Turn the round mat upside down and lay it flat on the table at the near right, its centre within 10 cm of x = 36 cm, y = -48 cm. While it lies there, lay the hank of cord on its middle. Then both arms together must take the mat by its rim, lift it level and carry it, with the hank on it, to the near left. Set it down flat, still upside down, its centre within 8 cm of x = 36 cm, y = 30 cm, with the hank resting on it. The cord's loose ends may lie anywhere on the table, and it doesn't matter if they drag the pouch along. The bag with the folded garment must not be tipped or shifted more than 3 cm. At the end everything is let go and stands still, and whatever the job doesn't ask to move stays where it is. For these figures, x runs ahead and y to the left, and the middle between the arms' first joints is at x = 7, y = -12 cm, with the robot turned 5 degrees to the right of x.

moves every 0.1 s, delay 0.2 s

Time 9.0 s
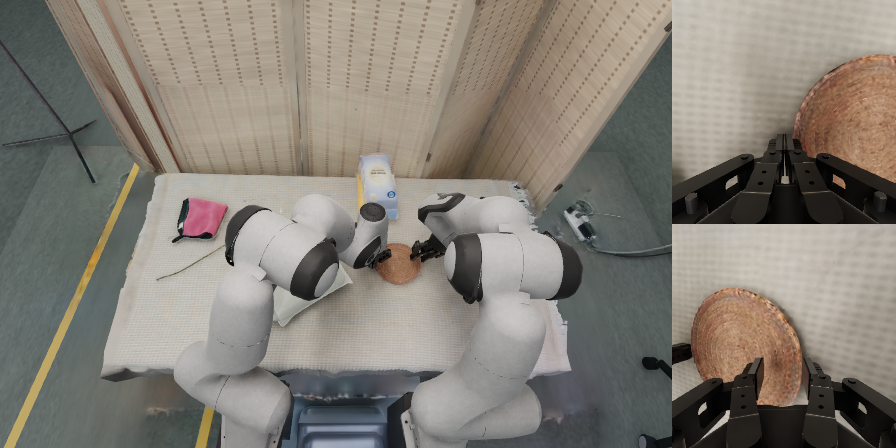C559 R574796393458591497590542508036e577652319 L536800387510600501599490509001e477657327

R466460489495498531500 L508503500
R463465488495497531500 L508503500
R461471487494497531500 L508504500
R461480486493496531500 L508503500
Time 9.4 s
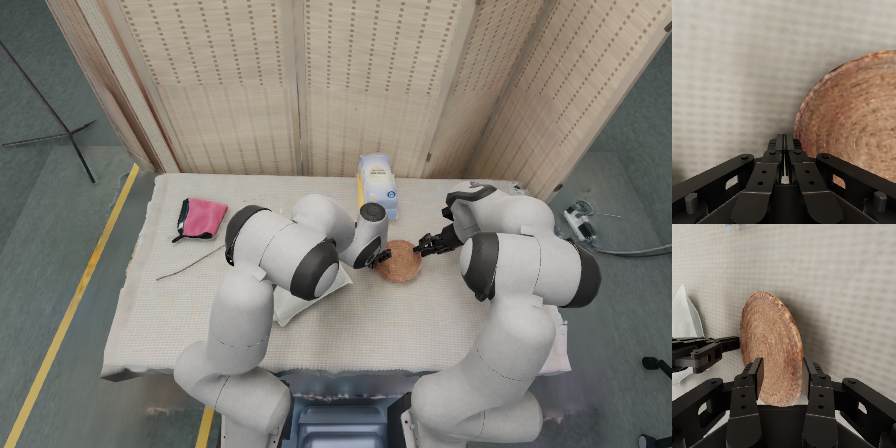C559 R573784394433574498574567507036e584652318 L536800387510600500599490509001e477657327

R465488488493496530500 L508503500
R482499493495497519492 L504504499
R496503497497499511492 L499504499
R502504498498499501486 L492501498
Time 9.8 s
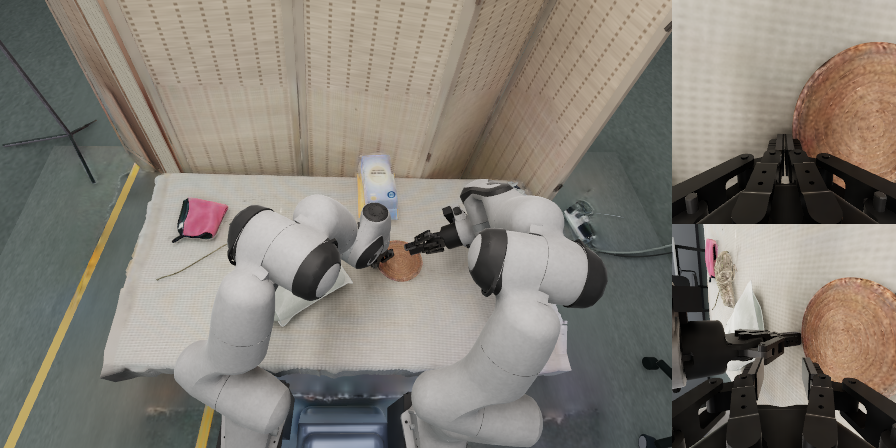C559 R562777391416553493553585506035e587654319 L539800388510599501599490509001e477657327

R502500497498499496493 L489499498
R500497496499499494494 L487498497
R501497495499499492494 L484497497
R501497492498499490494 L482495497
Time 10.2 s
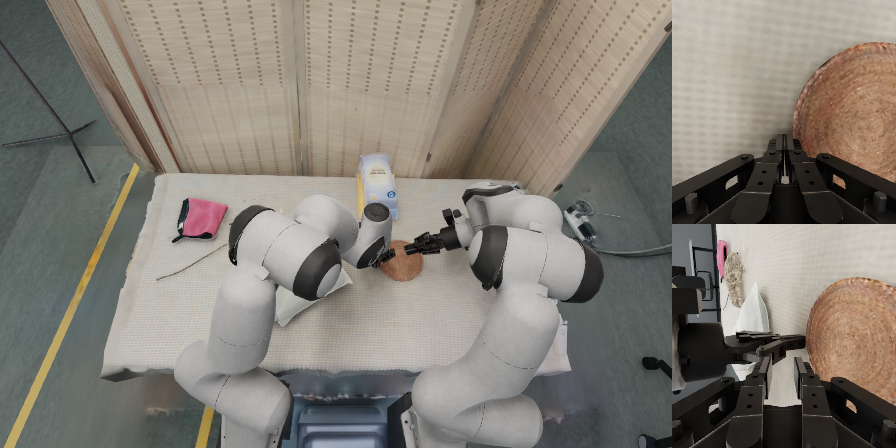C559 R562780392413549493549587506021e589657323 L539800388511599501599489509001e478657327

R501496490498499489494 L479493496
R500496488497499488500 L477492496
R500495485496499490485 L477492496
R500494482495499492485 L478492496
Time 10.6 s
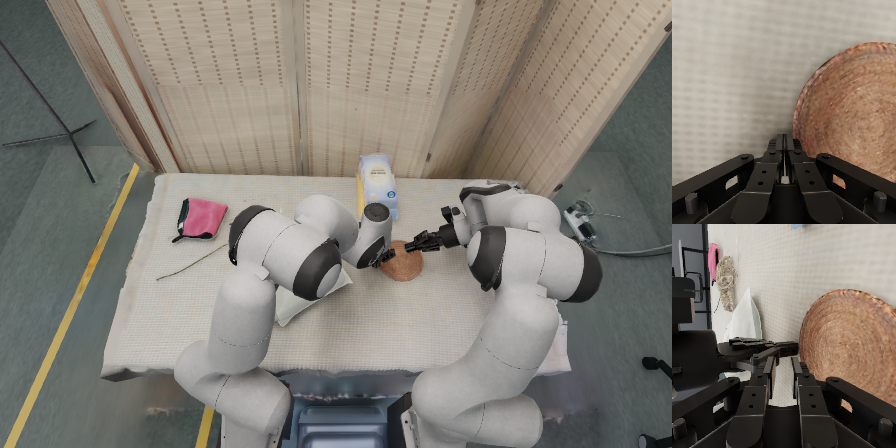C559 R562781395416554495554584508015e588657322 L539800388511599501599489509001e478657327

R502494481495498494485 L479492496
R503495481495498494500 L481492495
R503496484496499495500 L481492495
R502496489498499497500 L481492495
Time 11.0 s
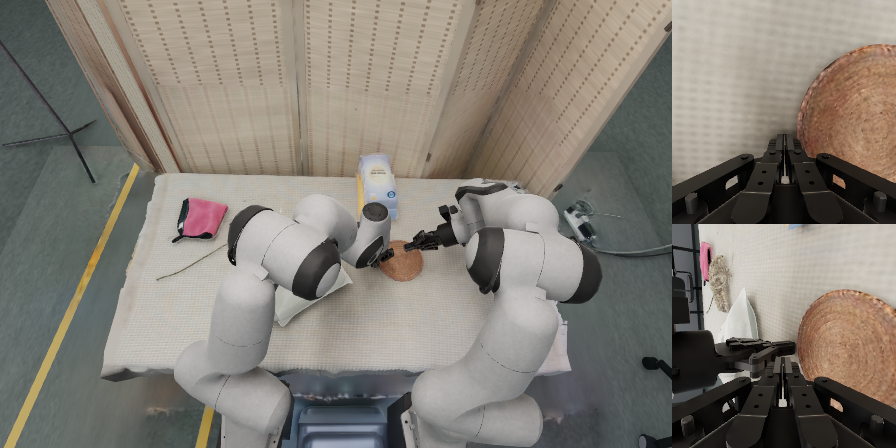C559 R562780394418558494557582507001e587655321 L538800388510599501599490510001e477657327

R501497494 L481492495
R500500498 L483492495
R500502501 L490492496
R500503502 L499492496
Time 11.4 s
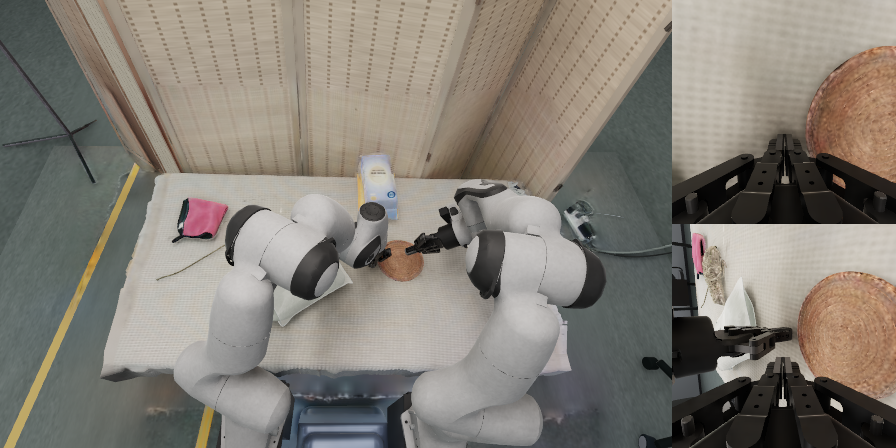C559 R562779390421560492560580506001e585653318 L534800388510600500599490511001e476656326

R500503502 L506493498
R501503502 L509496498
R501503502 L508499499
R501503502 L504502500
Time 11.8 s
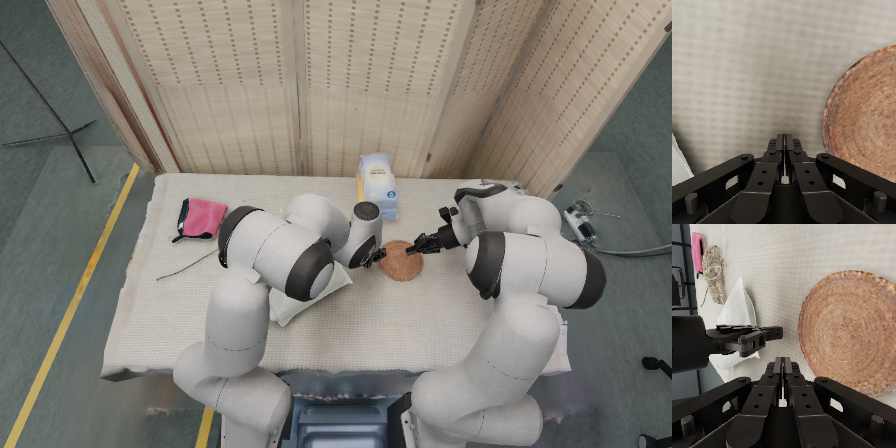C559 R562779390421560492560580506001e585652318 L532798387510599501599490510001e474654325

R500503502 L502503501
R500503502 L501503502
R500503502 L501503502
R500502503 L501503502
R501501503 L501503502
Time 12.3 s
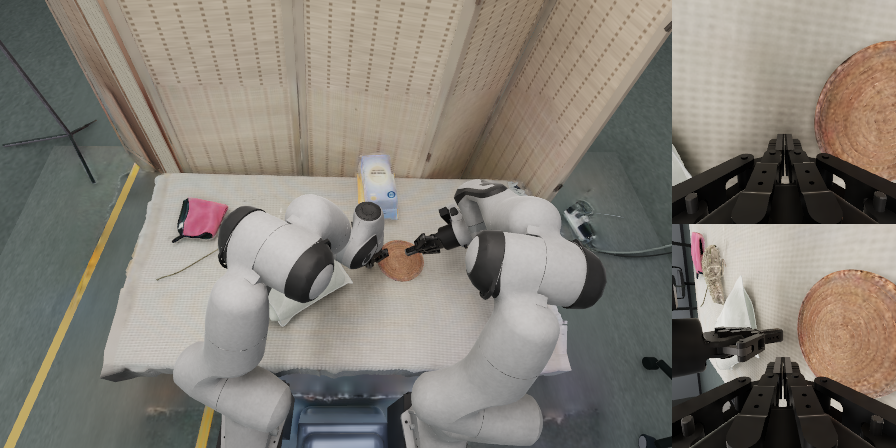C559 R562779390421560492560580506001e585652318 L533797386511599501599489509001e474654324

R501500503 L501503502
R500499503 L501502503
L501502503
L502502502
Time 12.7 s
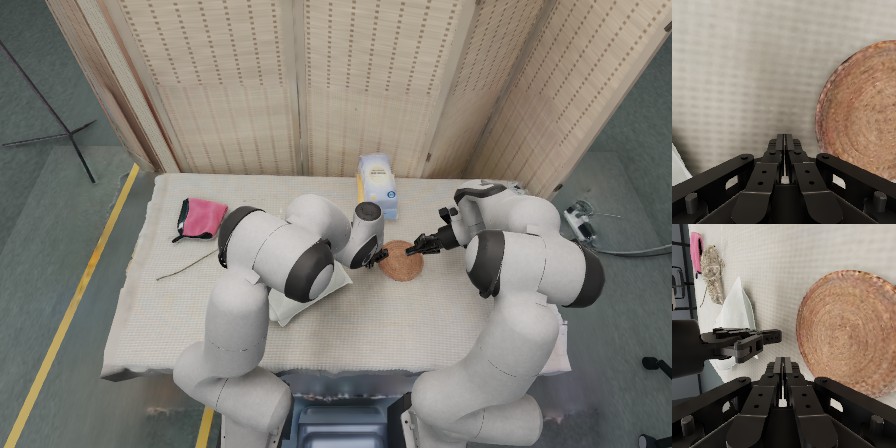C559 R562780390421560492560580506001e585653318 L533797386510599500599490509001e474654324

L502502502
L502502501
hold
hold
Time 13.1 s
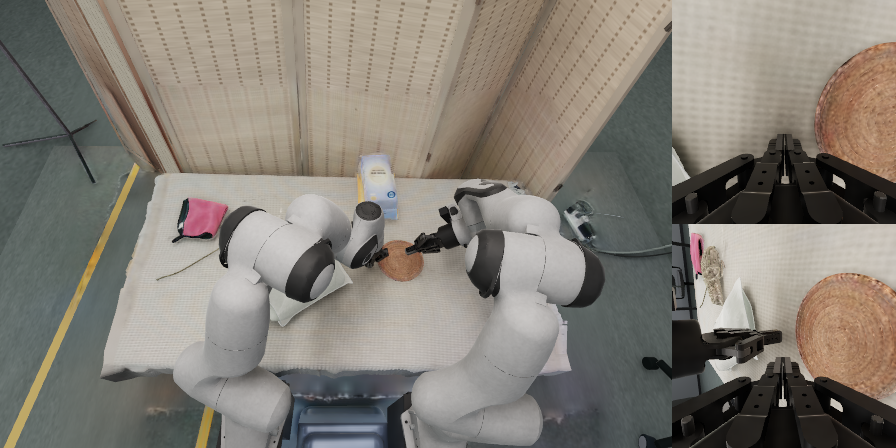C559 R563779391421560492560580506001e585653319 L533798387510599500599490509001e475654325

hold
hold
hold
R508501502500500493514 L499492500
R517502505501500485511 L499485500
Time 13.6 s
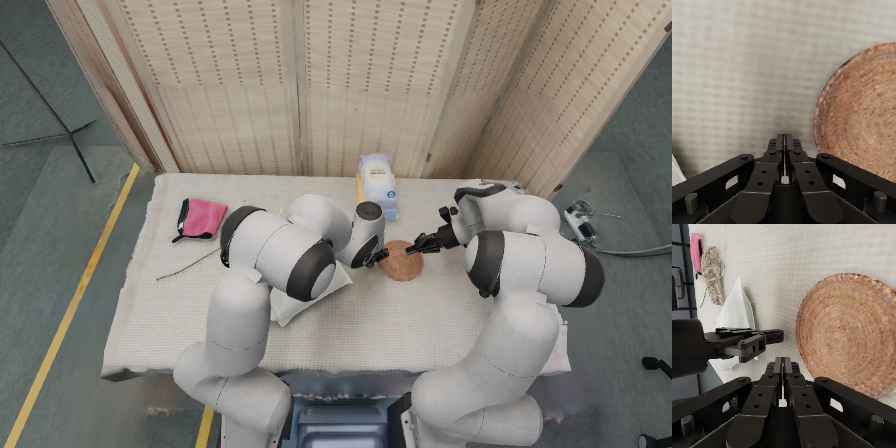C559 R563779391421560492560580506001e585653319 L534798387510599500599490509001e475655325

R524507509502501478523 L503486504
R525507511502502474513 L507486508
R522508509503502473524 L509488510
R518509505503502474514 L509491510
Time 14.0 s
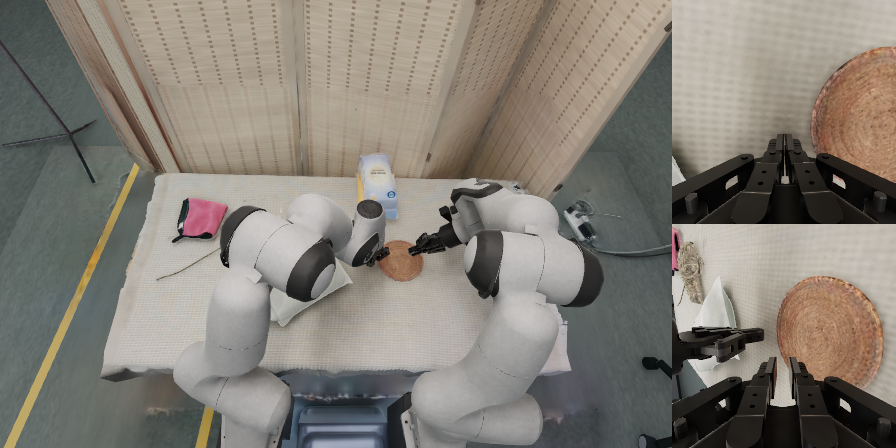C559 R569784393432573492572569508023e584653318 L535797389510599500599490510001e475655325

R512506500502502481512 L506495507
R509507495501503483517 L503498504
R509507493501503484512
R509507493501504485512
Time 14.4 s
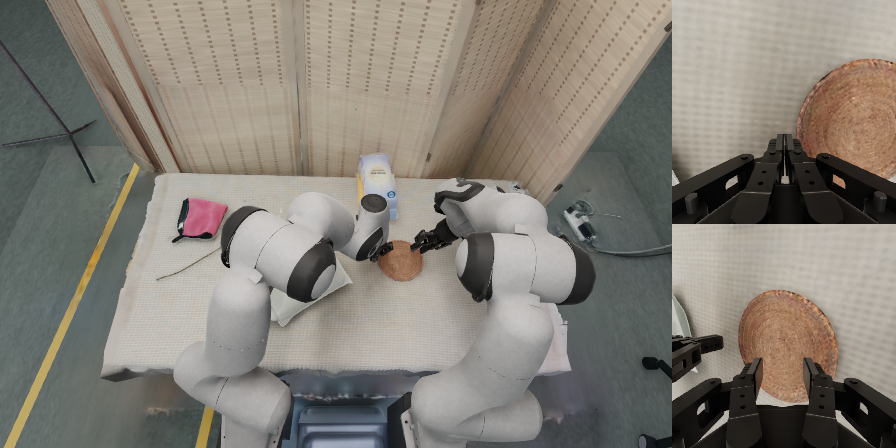C559 R572788397449586494585552511037e580652318 L537794391511599500599489509001e475655325

R507505492501503487500
R505501492501503490500
R505501493501503491509
R505501493501504491509
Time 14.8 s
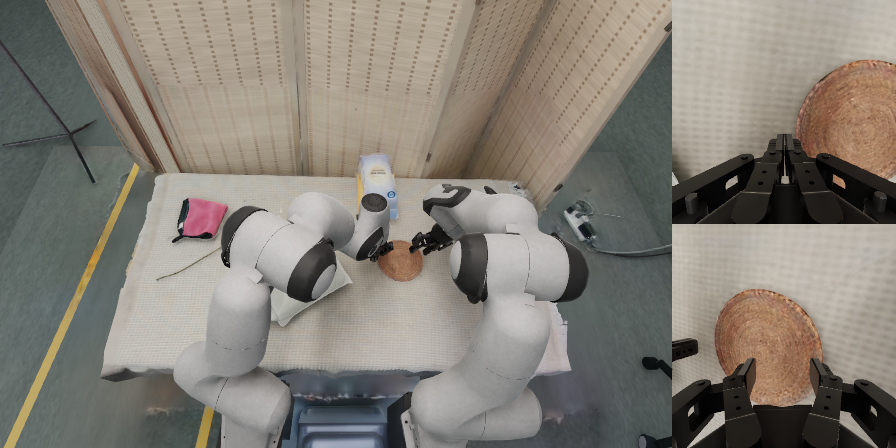C559 R574792397459591494591541511049e578652318 L537794391510599500599490509001e475655325

R505502493501504490508
R505503493501504489500
R504501493501503492500
R503499493501503494500
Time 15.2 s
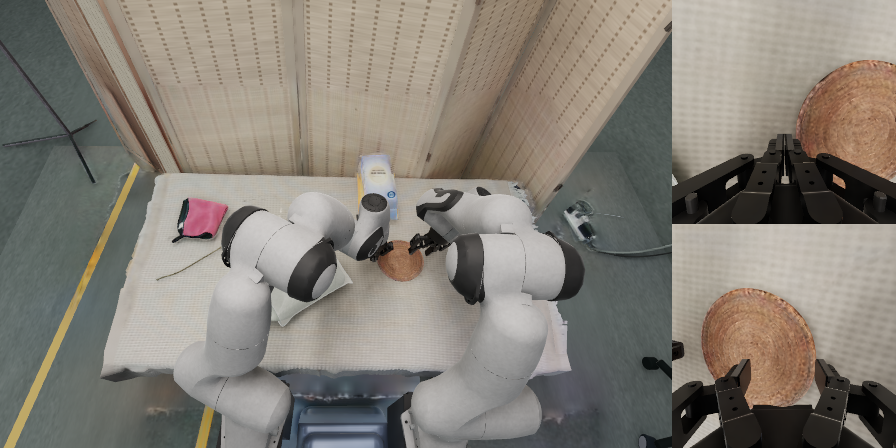C559 R575794397467594495593534511057e576652318 L537795391510599500599490509001e476655325

R504497494501503496500
R505496494500504497500
R505495494500504498500
R504495494500504498500
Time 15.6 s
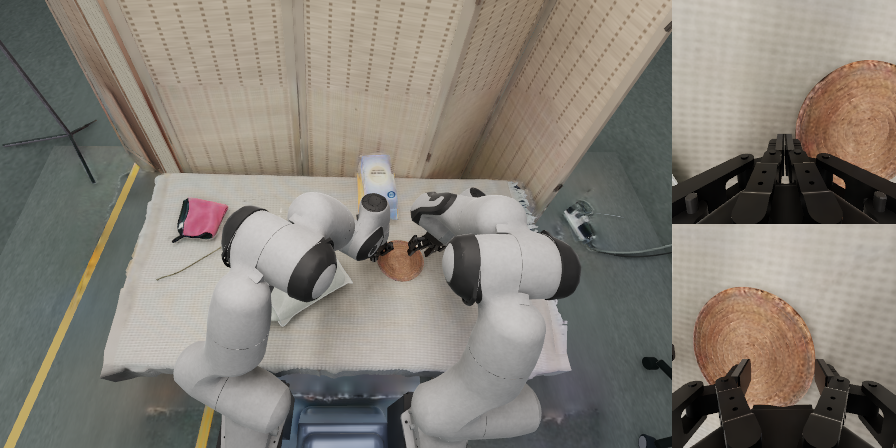C559 R574795397469595496594531512057e575652318 L537795391510599500599490509001e476655325

R503495494500503498500
R500495495
R499495496
R499496498
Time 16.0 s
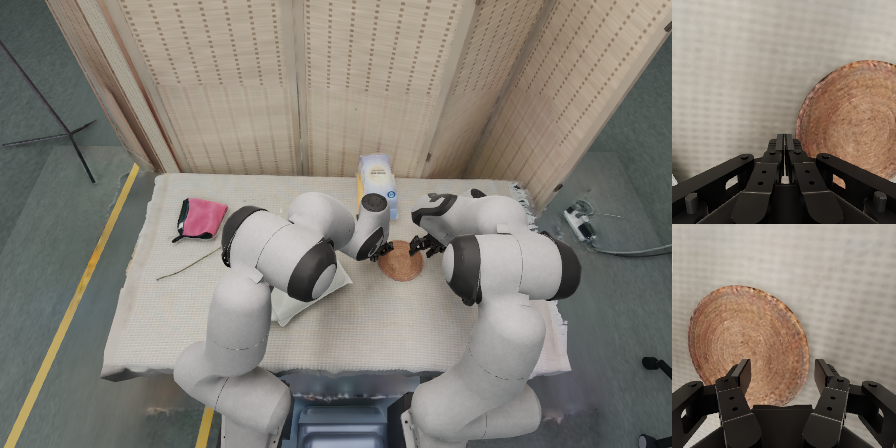C559 R576795396471596496595529509057e575651318 L537795391510599500599490509001e476655325

R500498499
hold
R501501501
R501502501
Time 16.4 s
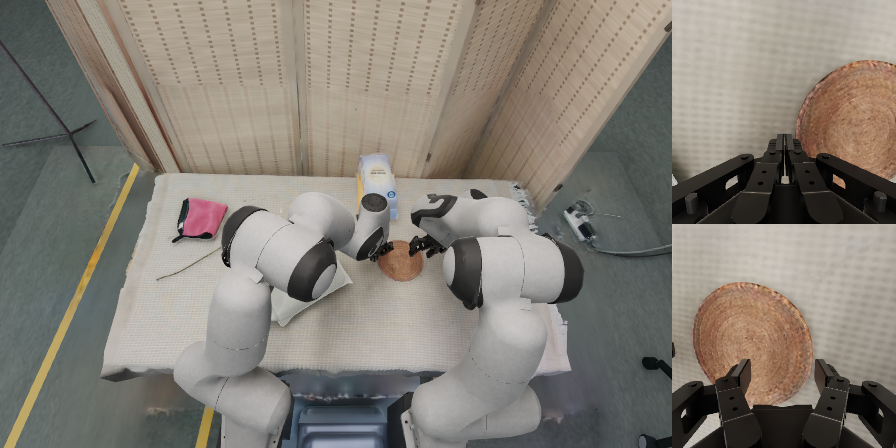C559 R575793395471596497595529508057e575650316 L537795391510599500599490509001e476655325

R500502501
R500502501
R500502501
R500502501
R500502501
R500502501
R500502501
R500502501
R500502501
R500502501
R500502501
R499507502 L500503499
R499510502 L500506499
R498512503 L500508499
R498512504 L501509499
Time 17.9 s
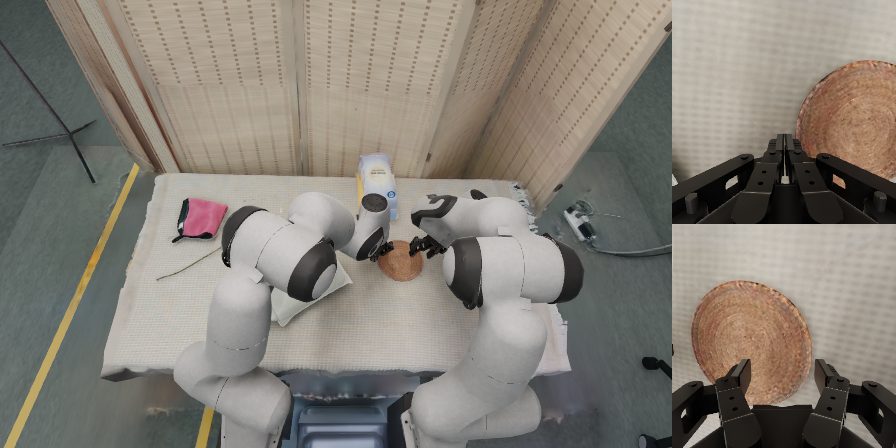C559 R575794394471596496595529508057e574651317 L537795391510599500599490509001e476655325

R498511506 L501510500
R498509507 L502510501
R498507507 L502509502
R499506507 L503508503
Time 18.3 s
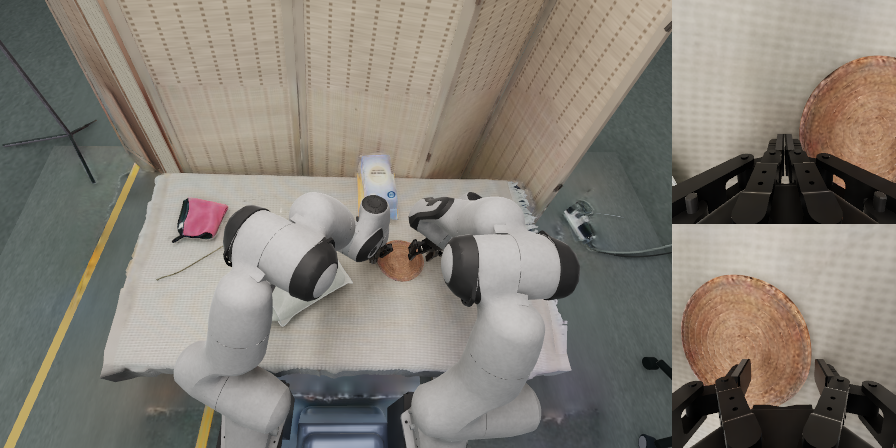C559 R575798393472596495596528508057e574652318 L536797390509600499599491509001e476656326

R499505507 L503506504
R499504507502500502500 L503505504
R498503507502500502500 L503504504
R498502507503500502500 L503504504
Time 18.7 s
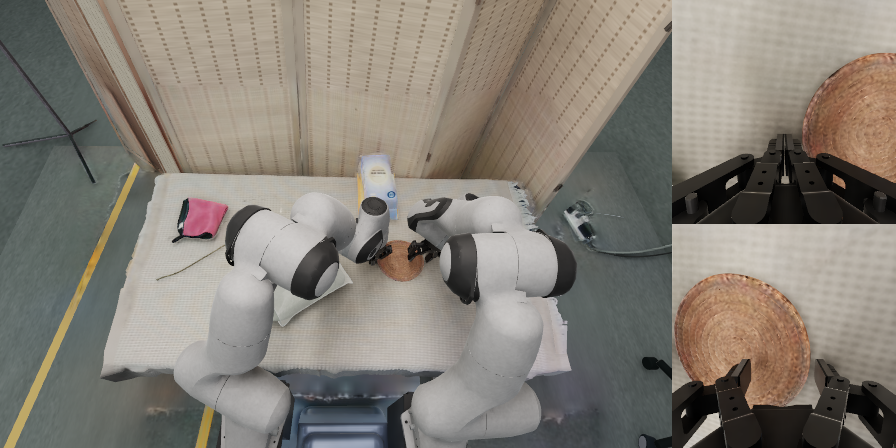C559 R575799393473596495596527508057e574653320 L536799390509600499599491509001e477657327

R498502507503500502500 L503503504
R498502507503500502500 L503503504
R498502507503500502500 L503502503
R498502507503500502500 L504502503
R498502507503500502500 L503502503
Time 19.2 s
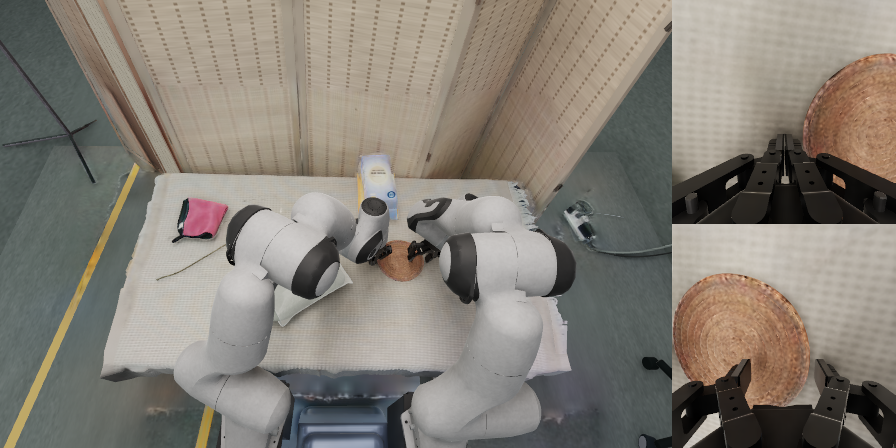C559 R575800393473596495596527508057e574653320 L536799390509600499599491510001e477657327

R498501506502500503500 L502502502
R500500500500500500500 L500500500
L500500500
hold
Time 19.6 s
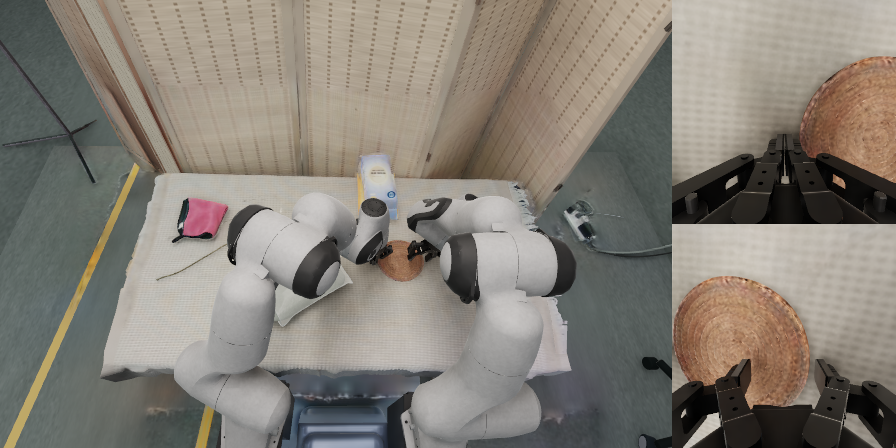C559 R575800394473596496596527509057e574653320 L537800391510599500599490509001e477658328

hold
R499500502501500501492 L501500500
R498500505501500502492 L502500500
R496500505501500502485 L504500500
R494500503501500502492 L506501501
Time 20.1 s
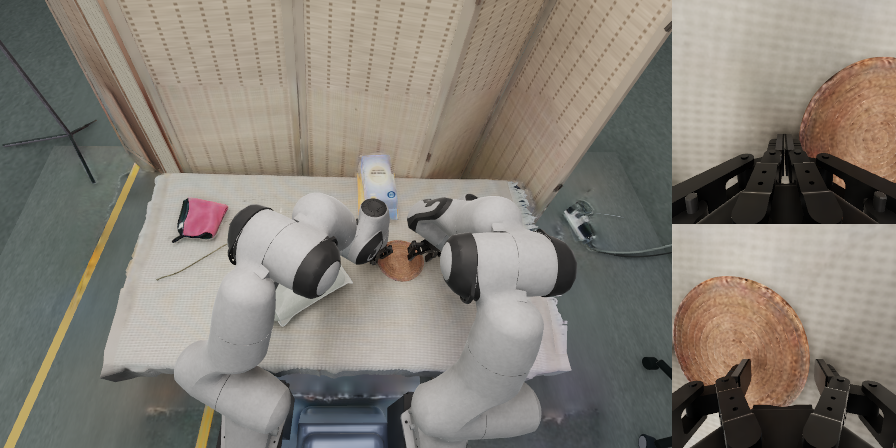C559 R575800394473596496596527509054e574653320 L537800391510599500599490509001e477658328

R491500503501500502486 L506501501
R489500502501500502493 L506502501
R487497501500500503494 L505502501
R484493499500500505500 L507503500
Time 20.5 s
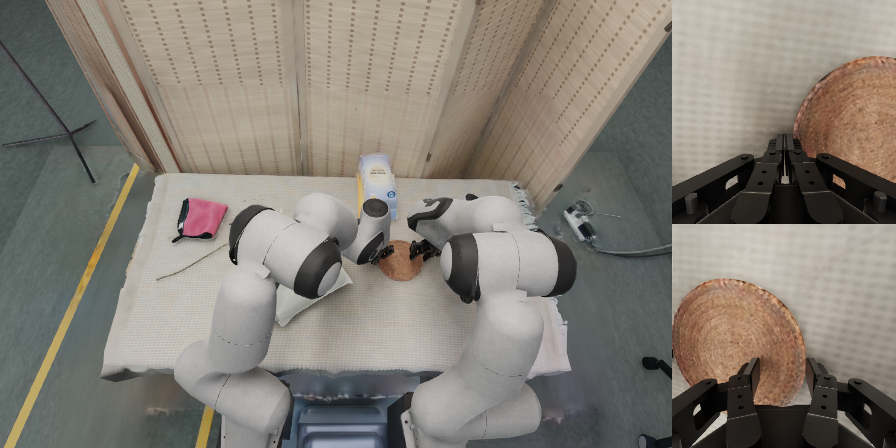C559 R576800395473596497596527509039e575653320 L538800391510599501599490510001e478658328

R484493499499500505500 L507502499
R484490499499500507500 L507502499
R483487499499500509500 L507502499
R482484499499500511500 L507502499
R481482498498499512500 L507502499
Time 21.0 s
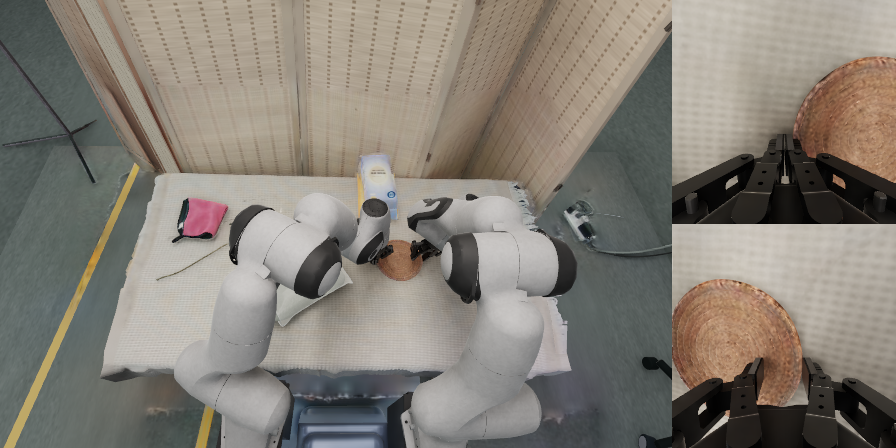C559 R576799395473596497596527509036e575653320 L538800391510600501599490510001e478658328

R480481498498499512500 L507502499
R480483498499499510500 L507502499
R480484497499499508500 L507502499
R480486496499499507500 L507502499
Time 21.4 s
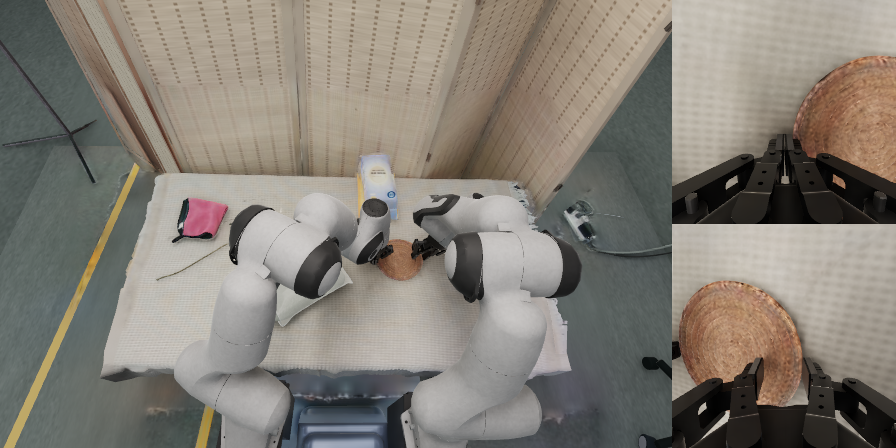C559 R576798396467594497594533508036e577653320 L538800391510600501599490510001e478658328

R480487496499499506500 L507502499
R480487495499499506500 L507502499
R480487495499500506500 L507502499
R480487495499500506500 L507502499
R480487495499500506500 L507502499
R478478495498499513500 L507502499
R477470495498499520500 L507502499
R475462495497499527500 L507502499
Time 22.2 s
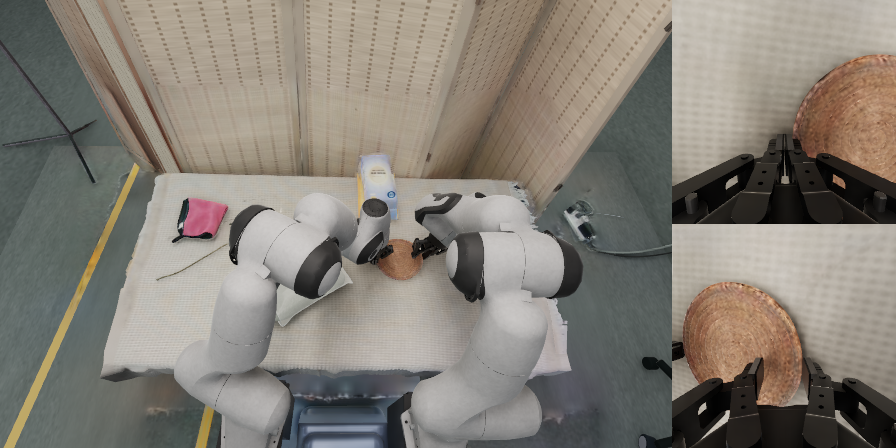C559 R576797396466594497593535508036e578653320 L538800391510600501599490510001e478658328

R472457496497499531500 L507502499
R468455496497499532500 L507502499
R464456496497499533500 L507502499
R461461496497499533500 L507502499
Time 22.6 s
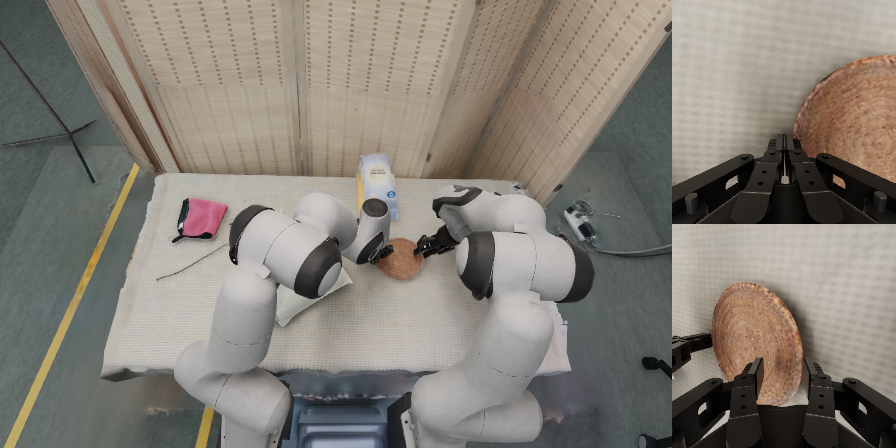C559 R576790395445583495583555507036e583653319 L538800391510600501599490510001e478658328

R459466496497498533500 L507502499
R458474496496498533500 L507502499
R458481497496497534500 L507502499
R461492497497497526492 L507502499
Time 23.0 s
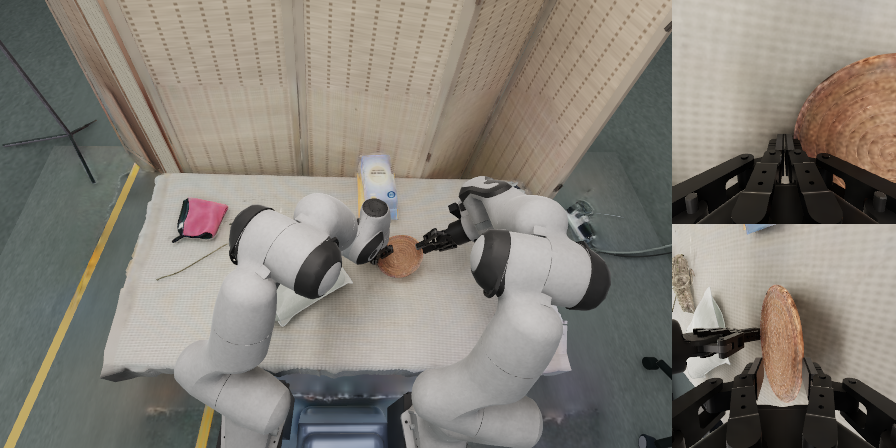C559 R574781395427568495568573505036e588654319 L538800391510600501599490510001e478658328

R468501499498497517492 L507502499
R480504501499498506486 L504500499
R490499503501499499493 L500498498
R496493504502500497494 L496497498
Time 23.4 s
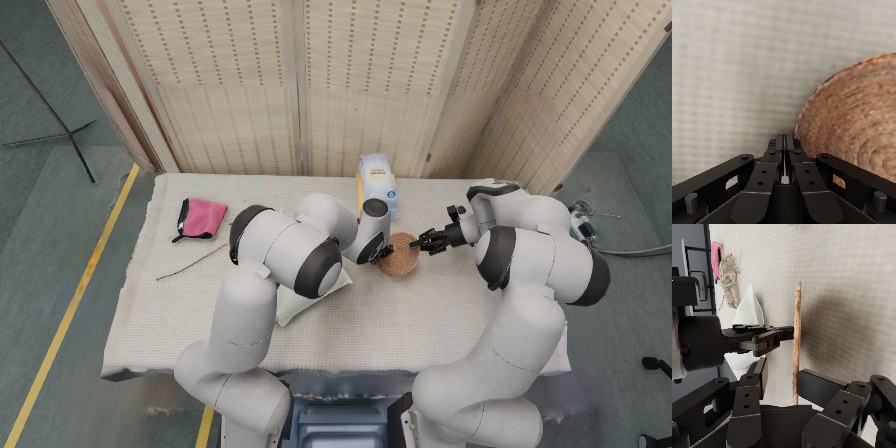C559 R565780393414551491550586503028e592658322 L538800391510599501599490509001e478658328

R499492503502500494493 L493495498
R498491501502500493494 L490494498
R498490499501500491494 L488492497
R498489496501500491500 L486491497
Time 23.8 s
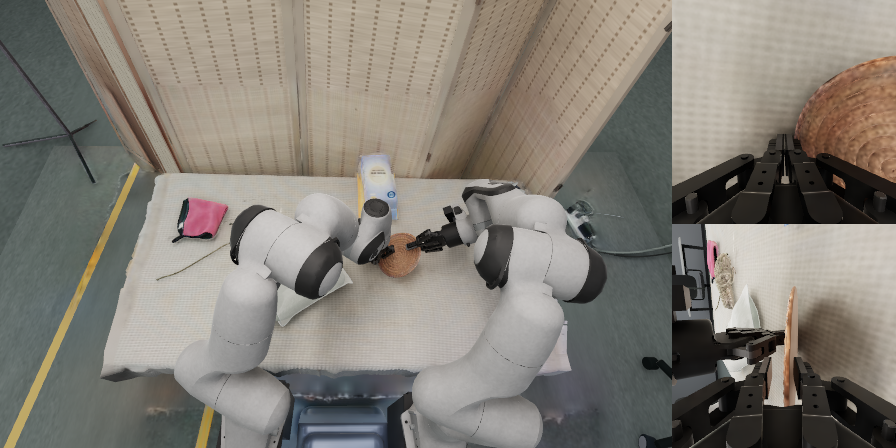C559 R565781395416553492553585505018e592659323 L539800391510599501599490509001e478658328

R498489493499500493485 L486491496
R498489490498499495484 L487491496
R499490488498499496485 L488491495
R498488487498499498494 L489491494
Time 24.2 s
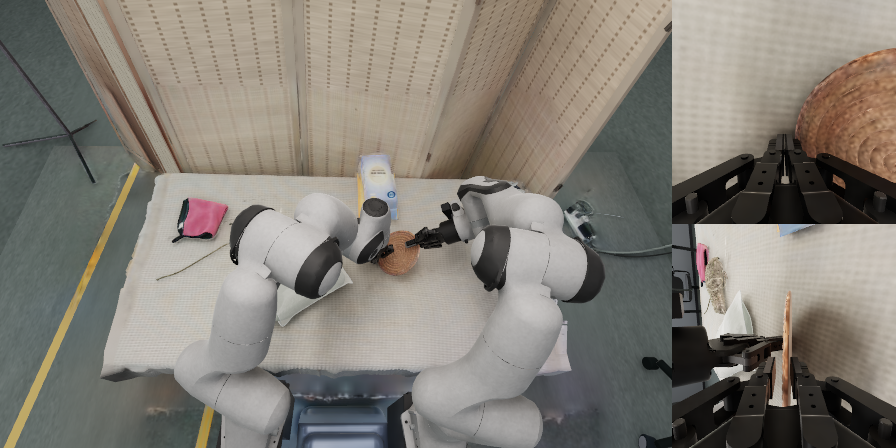C559 R565782397419559494559581507006e590657323 L538800392510599501599490510001e478658328

R497488487497499498494 L490492493
R497488488498499498494 L490492493
R497489490 L491492494
R498492493 L493493495
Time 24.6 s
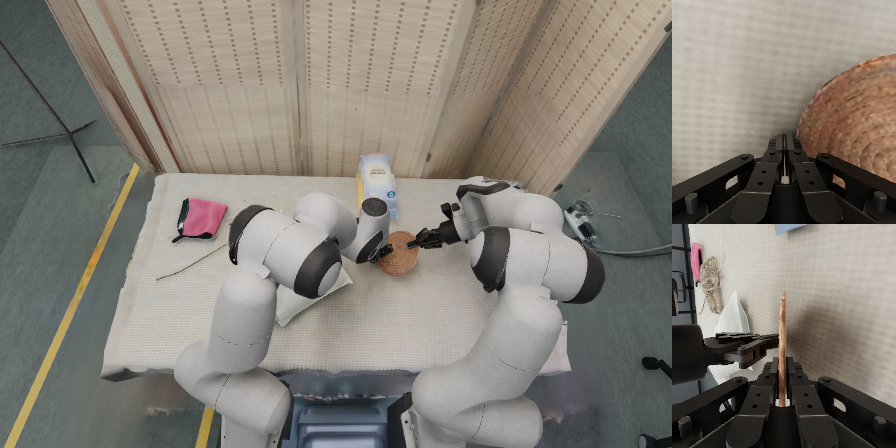C559 R565781396420560494560580506006e589656322 L537800392510600501599490510001e478658328

R500496497 L496496497
R502501500 L500498497
R503505502 L502499498
R503506503 L503500499
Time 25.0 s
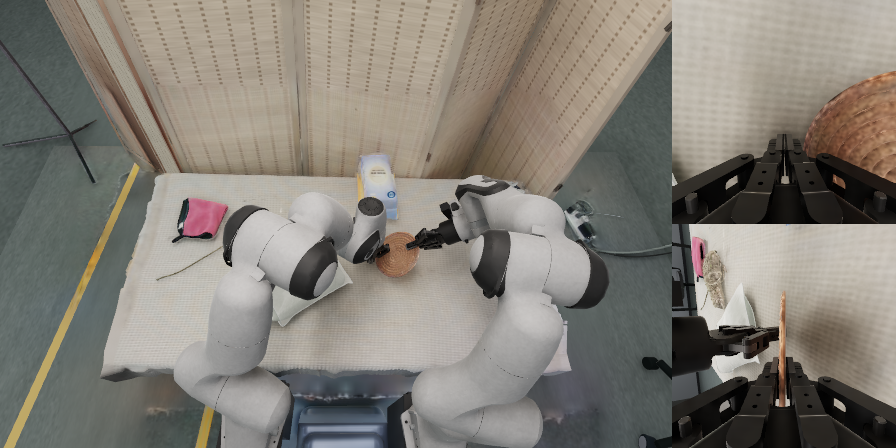C559 R563778394421561492561579506006e587653318 L534798391510600501599490510001e476656326

R502506504 L502501500
R501506504
R501506504
R501505504
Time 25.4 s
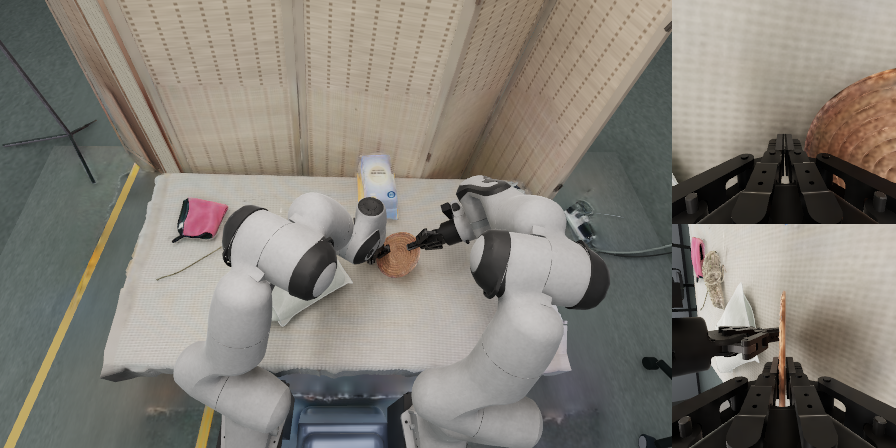C559 R564778393421561493561579505006e587653318 L535798390510599500599490509001e476656326

R501504505
R501502506
R501501505
R500500503
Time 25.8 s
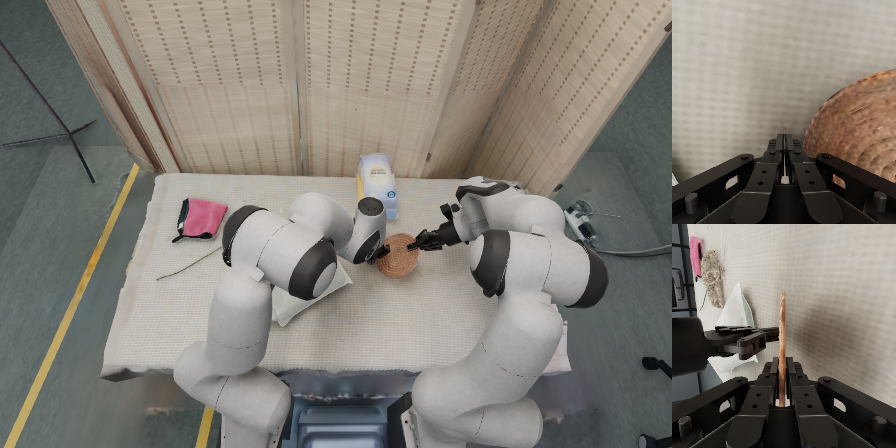C559 R564779393421561492560579505006e588654319 L535798390510599500599490509001e476656326

hold
hold
hold
hold
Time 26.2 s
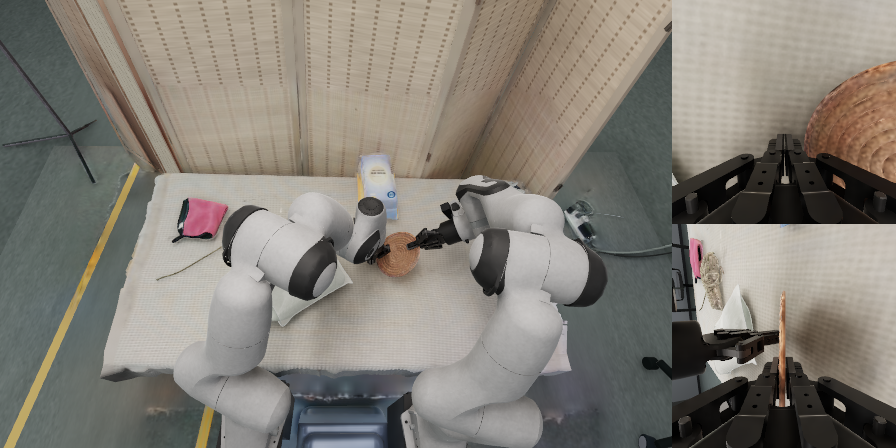C559 R564779394421561492560579506006e588654319 L535797391510599500599490510001e476656326

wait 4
R506486496500501493494 L500496500
R510472493501501486494 L498491500
R510468493501502485494 L498490500
R510460486502503481494 L493480499501499500499
R511458479502504477494 L488470498
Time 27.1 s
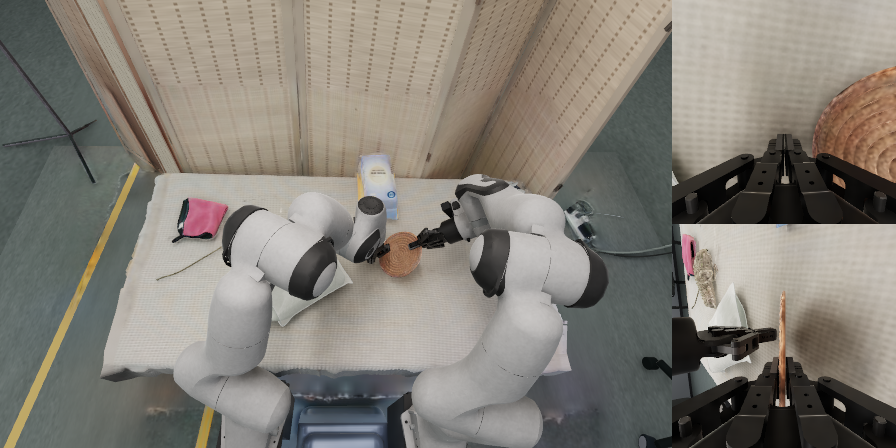C559 R567777395426567492566574508006e586652316 L535797391510599500599490509001e475655326

R513461472502505474494 L479460498501498499499
R513463468502505473494 L471454497
R512467466503506472494 L462453495501498498499
R512472465503506473494 L457456493
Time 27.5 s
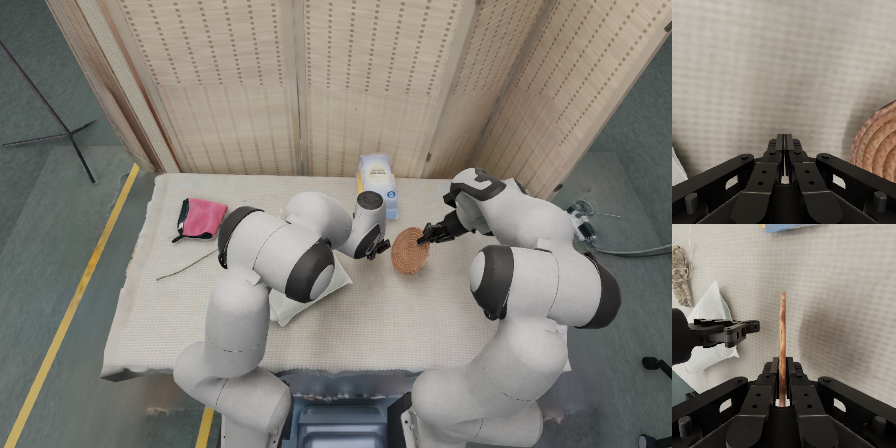C559 R572767392444583495582556509006e581644303 L533790393511599501599489511001e473652322

R511478466504506473494 L455461492501498498540
R510482466504505474494 L454465491501498498540
R509486466504505474494 L453470492501499498540
R509489466505505474494 L452473492501499499540
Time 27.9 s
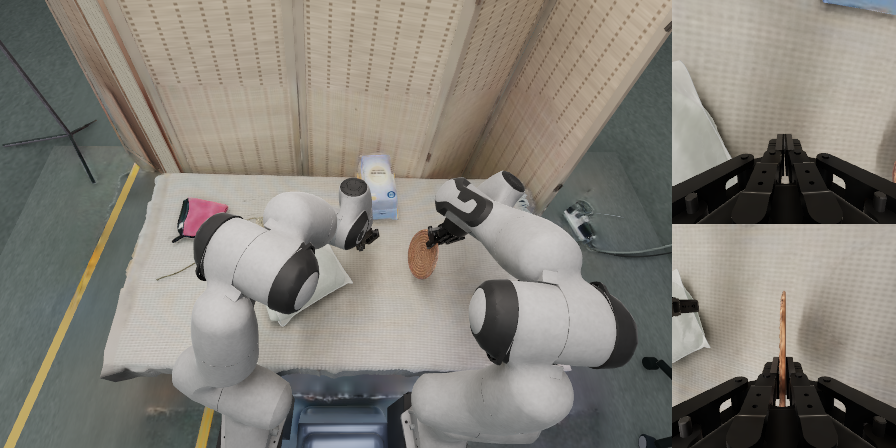C559 R577760385470595498595530509006e576638287 L522779395514599501598486513014e466646315

R509492467505505474494 L451476493501499499540
R509494467505505474494 L451478494501498499540
R511498467506505474494 L449480494501498499536
R514501467506505474494 L448482495501498499525
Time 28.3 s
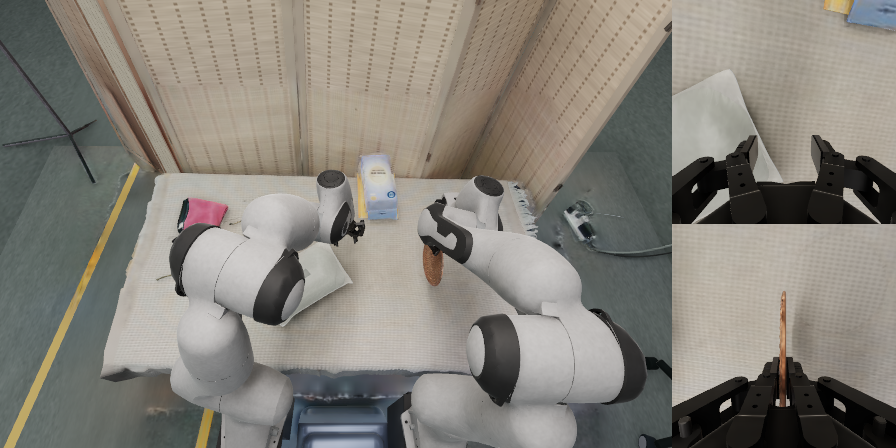C559 R580759378498600502600502509006e572636275 L509772396516599501598484513060e461642308

R516505467506504474494 L448484495501498499512
R517507468506504474494 L448486495
R518510469507504474494 L449488495501498499500
R518513470507504473494 L449489495
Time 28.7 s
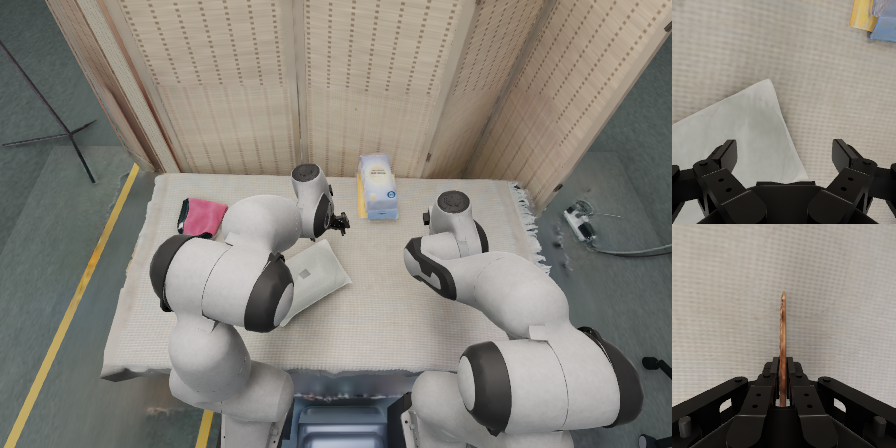C559 R583760371526597505596474508006e567636269 L495768397518598502597482515085e457640304

R520517470507504473494 L449491496501498498500
R520520470507503474494 L449492496501498498500
R522525471506503474494 L449494496501498498500
R523530472506504474494 L449495496
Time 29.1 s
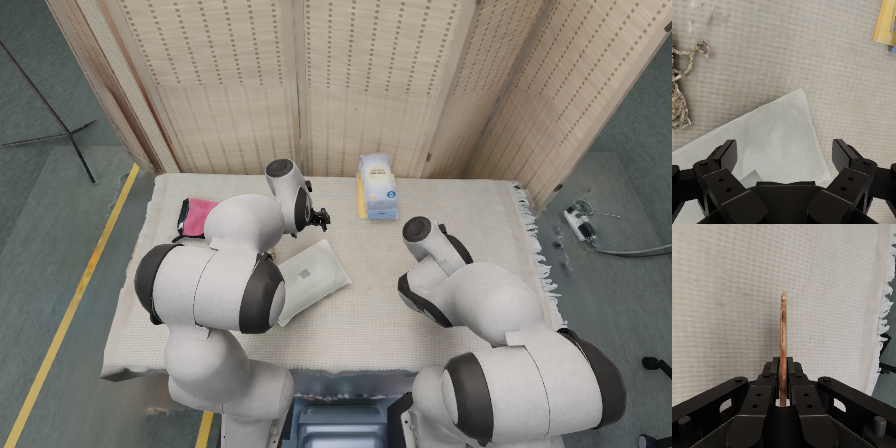C559 R586765365549587509587451507006e563637268 L482767399519598502597481516085e454639302

R517536478505504477494 L451497495501498499500
R510542483504504481494 L452498496501497499500
R504538491502504489516 L452499496501497498500
R501532497501504496516 L452501497
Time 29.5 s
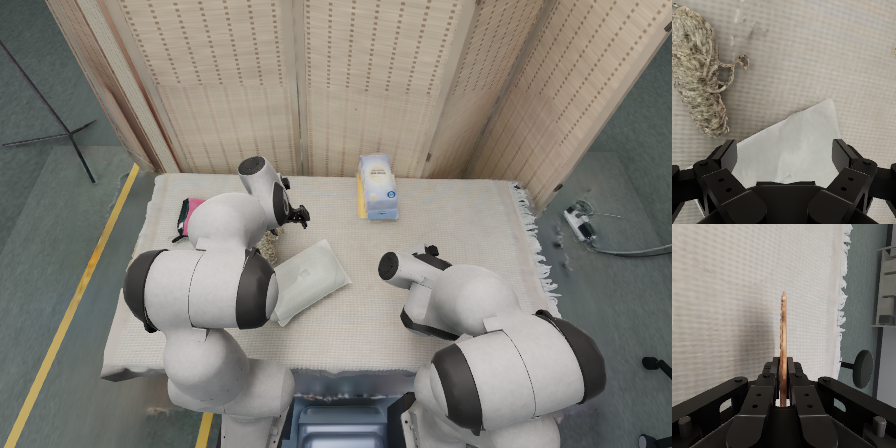C559 R593773356573566515567425504006e562637277 L466766401521598504596479517085e451639301

R497527503500505500533 L452504498
R495522504501505501524 L453507499500498498500
R491525503502504501521 L455513502
R488531501502503502513 L456518504500498498500
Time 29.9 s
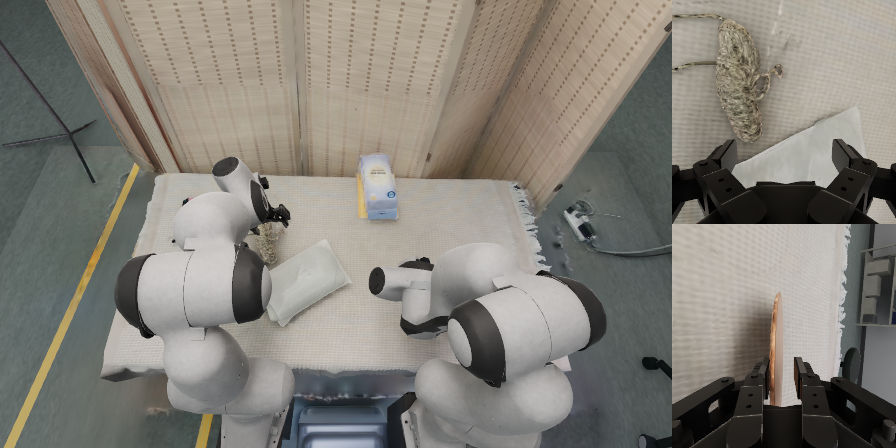C559 R592781355576564514564423504026e569639290 L453766401523597505595477519085e448639302

R485534499502503502500 L466523505
R483536498501504503500 L475526505
R483531498501504502500 L486521505
R485525499501503502500 L493514505
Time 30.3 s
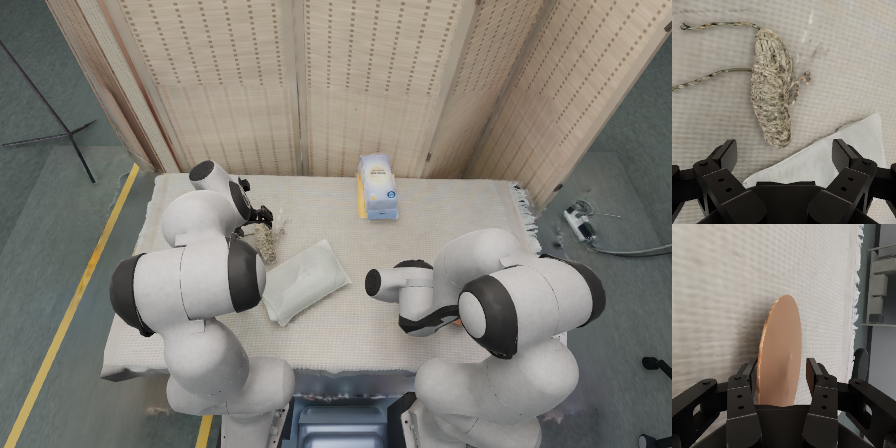C559 R588789356574566514567425503043e575642301 L440770401525597506595474520085e446640305

R485516500501503502500 L496508504
R485508500502503503500 L496504504
R486503500502503502500 L497503503
R490501499502503501500 L497503502
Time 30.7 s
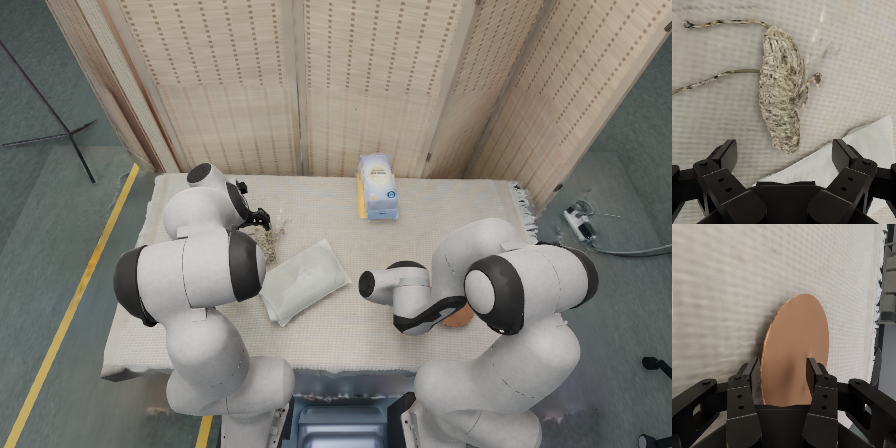C559 R582795356571569513570428504043e579646309 L439773402525597504595474520085e445641308

R490499497502503503500 L497504501
R490499495501504504500 L498504500
R490497494501505505500 L499503499
R491494494501505505500 L499502499
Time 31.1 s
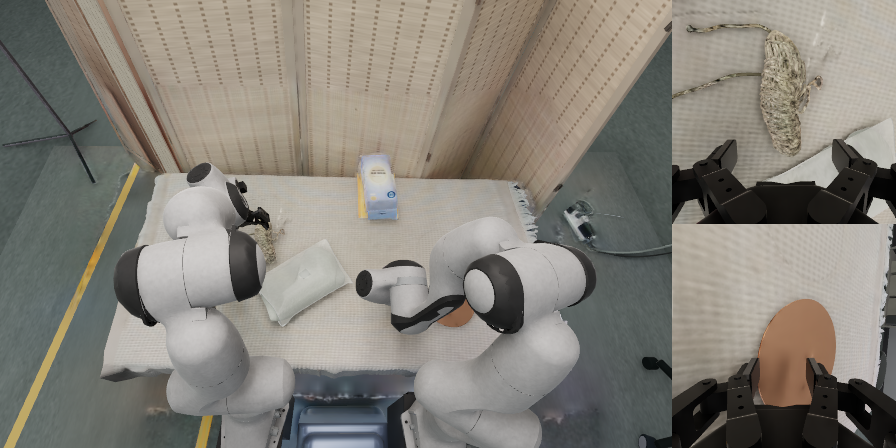C559 R579795357568571515572430505043e579646309 L439774403525597505595475520085e445641309

R493492495501505505500
R496489496501504504500
R501489495501504502500
R505490494501504501500
